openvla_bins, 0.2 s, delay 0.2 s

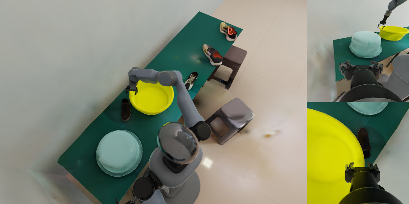R -204 -68 1496, -22 46 86, -97 -12 -19, 68. L -195 612 1106, -38 -34 86, 88 -41 23, 103. Camera 1388, 0 -48 -88

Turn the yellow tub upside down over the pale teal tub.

129 127 129 127 129 127 65 128 128 128 128 128 128 255
